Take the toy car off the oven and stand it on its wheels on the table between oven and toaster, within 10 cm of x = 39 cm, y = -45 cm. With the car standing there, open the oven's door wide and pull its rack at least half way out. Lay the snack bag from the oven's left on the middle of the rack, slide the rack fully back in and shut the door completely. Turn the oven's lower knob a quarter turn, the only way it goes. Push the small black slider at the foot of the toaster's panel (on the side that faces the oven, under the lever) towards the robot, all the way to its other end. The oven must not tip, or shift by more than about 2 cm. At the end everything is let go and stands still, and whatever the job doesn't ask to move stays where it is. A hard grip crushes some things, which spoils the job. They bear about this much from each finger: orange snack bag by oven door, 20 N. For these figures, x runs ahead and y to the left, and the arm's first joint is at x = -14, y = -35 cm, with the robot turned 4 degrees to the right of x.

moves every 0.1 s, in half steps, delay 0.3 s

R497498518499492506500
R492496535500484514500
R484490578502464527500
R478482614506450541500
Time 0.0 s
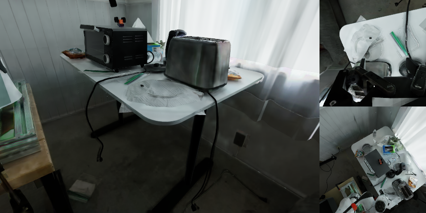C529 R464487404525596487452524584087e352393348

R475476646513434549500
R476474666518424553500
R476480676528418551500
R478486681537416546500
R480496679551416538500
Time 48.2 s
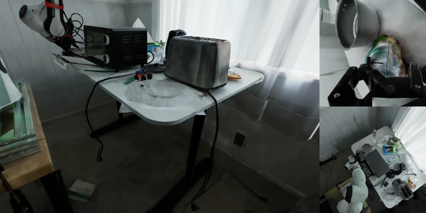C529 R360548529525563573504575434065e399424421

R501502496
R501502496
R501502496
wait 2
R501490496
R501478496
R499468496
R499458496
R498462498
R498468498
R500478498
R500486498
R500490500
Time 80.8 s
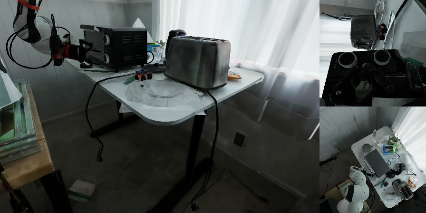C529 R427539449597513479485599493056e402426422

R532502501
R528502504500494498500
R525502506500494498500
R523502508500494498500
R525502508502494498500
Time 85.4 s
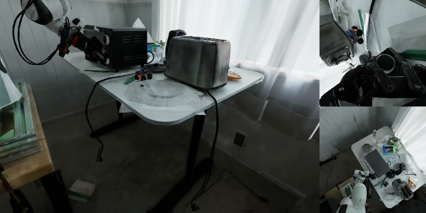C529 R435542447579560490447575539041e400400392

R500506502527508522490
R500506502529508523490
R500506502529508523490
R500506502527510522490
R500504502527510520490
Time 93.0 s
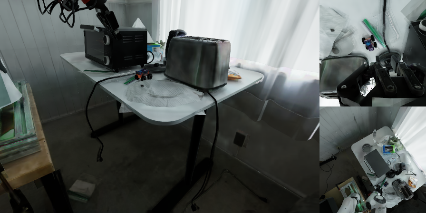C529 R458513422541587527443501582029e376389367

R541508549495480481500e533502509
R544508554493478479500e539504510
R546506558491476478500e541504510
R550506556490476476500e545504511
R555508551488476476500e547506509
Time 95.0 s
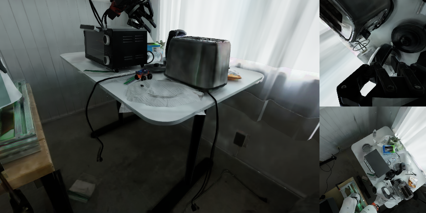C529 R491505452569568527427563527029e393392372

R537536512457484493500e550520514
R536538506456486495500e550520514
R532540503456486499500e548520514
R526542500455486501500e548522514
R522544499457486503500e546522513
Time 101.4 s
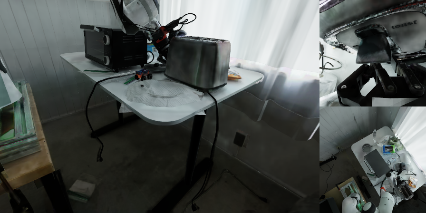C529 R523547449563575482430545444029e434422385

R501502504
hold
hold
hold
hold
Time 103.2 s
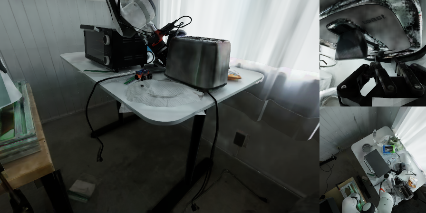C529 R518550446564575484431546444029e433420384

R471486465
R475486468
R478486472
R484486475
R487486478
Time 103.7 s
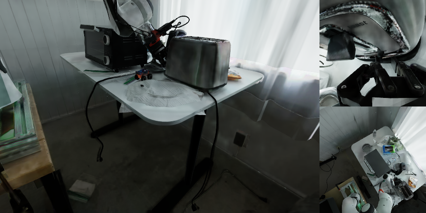C529 R515550444564575484431546444029e432418383

R487488478
R491488480
R493488483
R496492485
R498494490
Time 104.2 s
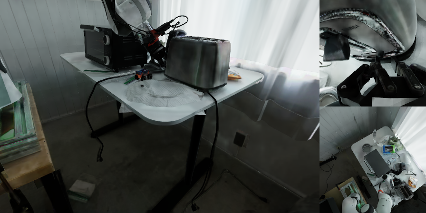C529 R513550443563576485431546444029e431417383

R499500494
R498504498
R498508500
R498508502
R498508502
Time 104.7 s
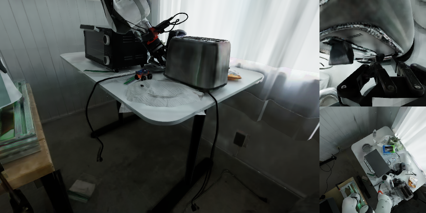C529 R513547441564575484431546444029e429415382

R498508502
R498508502
R498508502
R498508502
R498508502
R498508502
R500508502
R498496510
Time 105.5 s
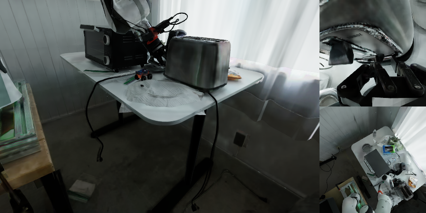C529 R513547441564575484431546444029e429415382

R499484518
R487452528502500502505
R478420537502500502505
R459382540501498506529
R448350536499494508525
R443342528499492508540
R445346518497492506533
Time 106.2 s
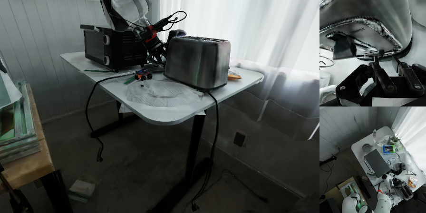C529 R510543444562577483429546446037e426412381

R454374509497492504532
R467402505497492504522
R481434503498494502514
R493456503500494502505
R501470504
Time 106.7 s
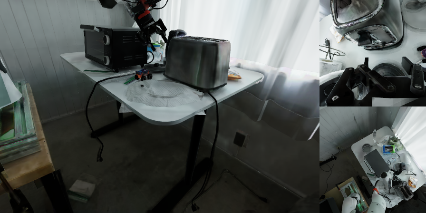C529 R500522449559579484428542445082e413402379

R507474509
R508472511
R508470515
R507472517
R508478515
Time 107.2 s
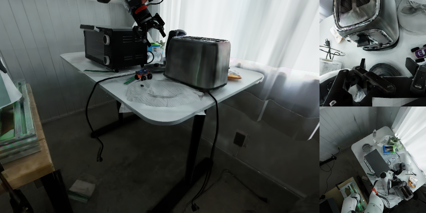C529 R498520447558580483428541444087e409399378

R506488511
R505498507
R502504502
R502506502
R502506500
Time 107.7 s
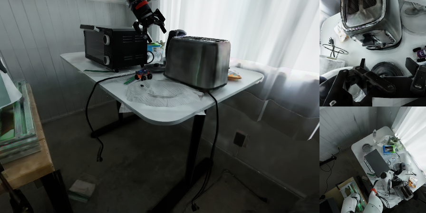C529 R499516449559579485429542443087e407398377

R500506502
R500506502
R500506502
R500506502
R500506502
R502504502
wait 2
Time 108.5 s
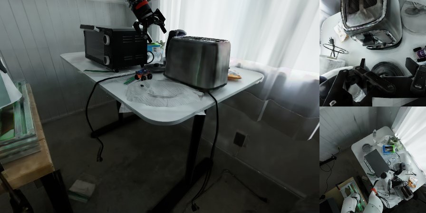C529 R499516449558580485429541443087e407398377

hold
hold
hold
hold
hold
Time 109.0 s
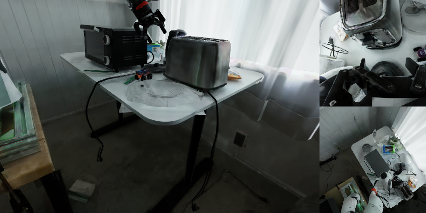C529 R499517449558580485429541443087e408398377

hold
hold
hold
hold
hold
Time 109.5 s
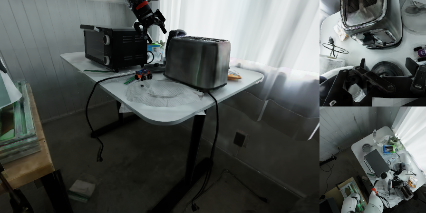C529 R499516449558580486429541443087e408398377

hold
hold
hold
hold
hold
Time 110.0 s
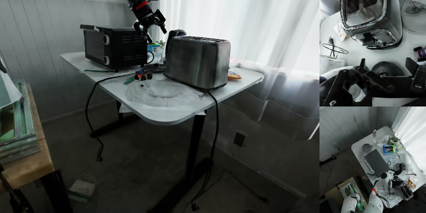C529 R499516449558580485429541443087e408398377

done
